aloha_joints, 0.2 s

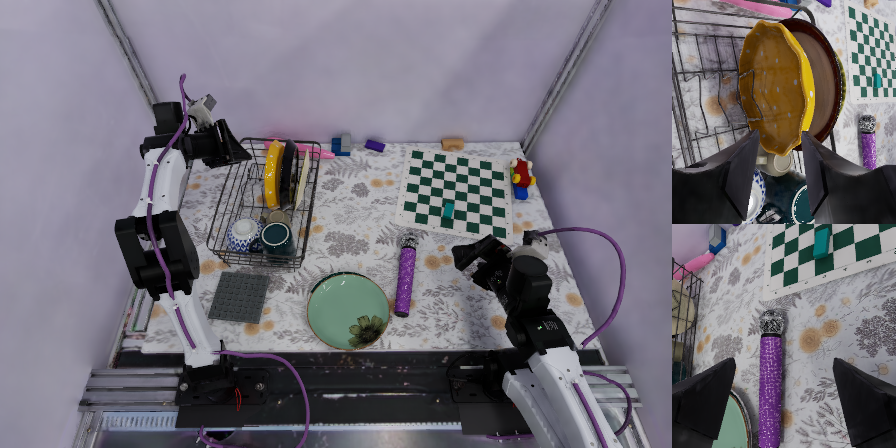R joints 6 26 20 -15 2 40, 247 -260 158, 94 7 -34, -16 -79 -59, 86. L joints 11 113 105 -36 43 -7, 504 287 226, 65 -56 -51, -25 -79 55, 36. Camera -185 50 917, 57 0 -82, -1 -100 0
[0.195, 1.973, 1.832, -0.627, 0.750, -0.126, 0.42, 0.110, 0.452, 0.351, -0.266, 0.036, 0.693, 1.00]

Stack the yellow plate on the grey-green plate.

[0.249, 2.124, 1.988, -0.623, 1.039, -0.298, 0.43, 0.110, 0.452, 0.351, -0.266, 0.036, 0.693, 1.00]
